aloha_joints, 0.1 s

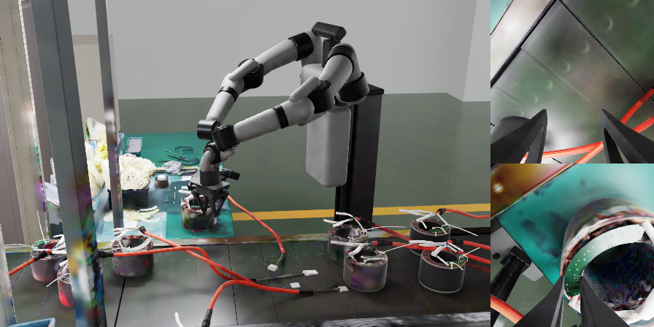R joints -76 -14 -100 -42 105 59 2, 438 63 97, 0 1 -100, 71 -70 -1, 13. L joints -67 41 -67 -61 -29 -48 -61, 493 263 156, 0 0 -100, -50 87 0, 45. Camera 884 1717 851, -31 -89 -34, -95 32 0
[-1.174, 0.708, -1.176, -1.057, -0.499, -0.835, -1.061, 0.50, -1.333, -0.242, -1.747, -0.726, 1.829, 1.028, 0.032, 0.15]

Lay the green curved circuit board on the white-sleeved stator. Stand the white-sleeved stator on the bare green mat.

[-1.174, 0.708, -1.176, -1.057, -0.499, -0.835, -1.061, 0.51, -1.347, -0.261, -1.799, -0.706, 1.858, 1.018, 0.006, 0.29]
